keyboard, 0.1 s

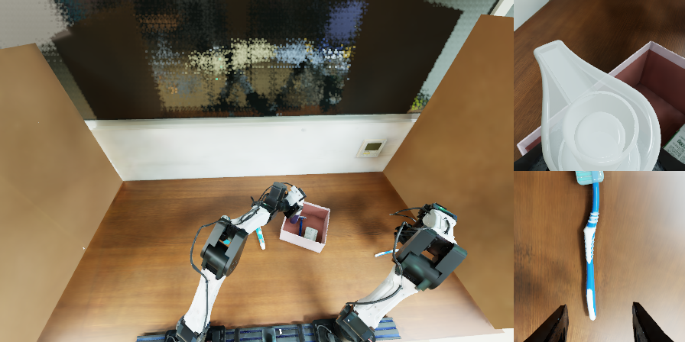R 609 806 352, 5 100 2, 23 1 -97, 40. L 198 760 528, 77 50 40, 45 2 -89, 43. Camera 897, 1 71 70, 100 -1 0

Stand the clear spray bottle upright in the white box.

L> r1 w1 x5
